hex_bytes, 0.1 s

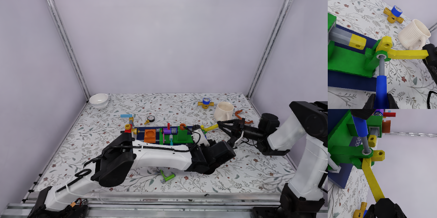R 267 542 519, -87 9 48, -11 -99 0, 19. L 179 573 442, 23 43 87, 87 -49 1, 12. Camera 660, -1 64 77, 100 2 0

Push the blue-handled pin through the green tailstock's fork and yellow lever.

800800800800800800FFF801800804800800800FFF
